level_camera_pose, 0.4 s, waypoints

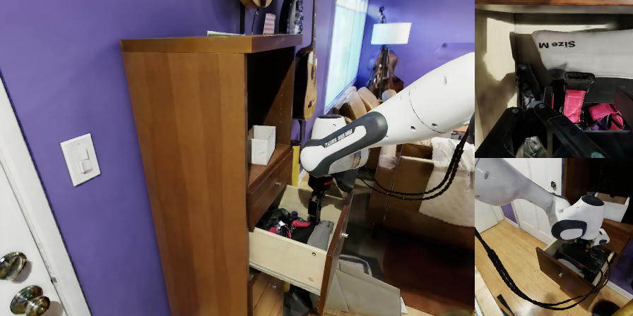R 251 567 753, -1 100 1, -48 0 -88, 67. Camera 388, -1 42 91, 100 2 0
R563642438499600501452500412067

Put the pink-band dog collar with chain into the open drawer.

R562611434500600500452500412066
